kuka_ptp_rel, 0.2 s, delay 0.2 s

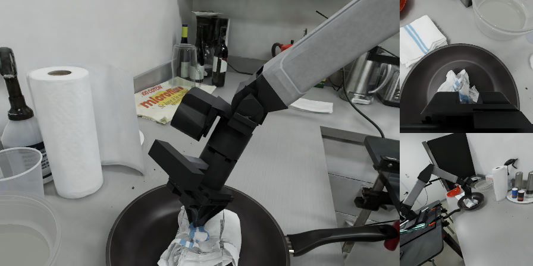R joints 4 150 104 -23 -22 -50, 520 66 68, 31 40 -87, 83 -55 4, 8. Camera 432 392 434, 25 -85 -47, -95 -31 7

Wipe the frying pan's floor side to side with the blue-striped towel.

PTP_REL {A1 -2.43, A2 0.70, A3 0.74, A4 -1.12, A5 -1.07, A6 -2.54}
GRIP(0.0)
